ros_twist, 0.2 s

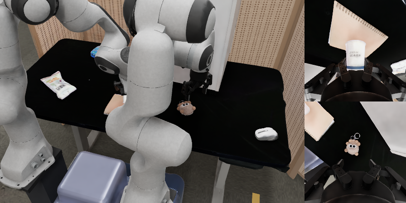R 481 -280 123, 0 0 -100, 80 -60 0, 85. L 440 34 93, 41 26 -87, -55 84 -1, 58. Camera -483 -463 936, 69 28 -66, 38 -93 0

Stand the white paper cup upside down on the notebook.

right_twist: {linear: {x: -0.001, y: 0.000, z: 0.002}, angular: {x: -0.02, y: -0.01, z: 0.00}}
right_gripper: {position: 0.085}
left_twist: {linear: {x: -0.035, y: -0.024, z: -0.011}, angular: {x: 0.36, y: -0.54, z: 0.00}}
left_gripper: {position: 0.058}
